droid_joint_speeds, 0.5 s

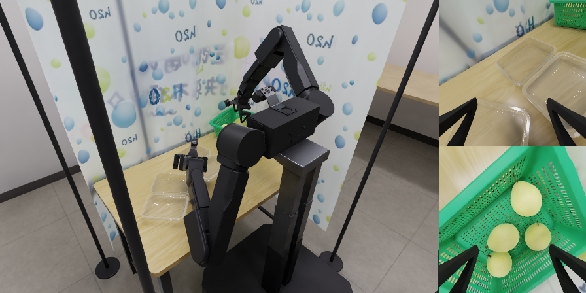R joints 55 161 -8 -95 -99 17 14, 471 -251 156, 20 6 -98, 91 -39 16, 99. L joints -10 -28 -2 132 22 -14 -56, 336 194 126, 79 -33 -52, -51 -83 -24, 99. Camera -484 703 864, 63 -53 -56, -65 -76 0

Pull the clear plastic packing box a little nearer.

[0.14, -0.06, -0.09, 0.53, 0.78, 0.71, -0.27, 0.01, 0.12, -0.33, -0.10, -0.04, 0.59, -0.31, -0.09, 0.01]
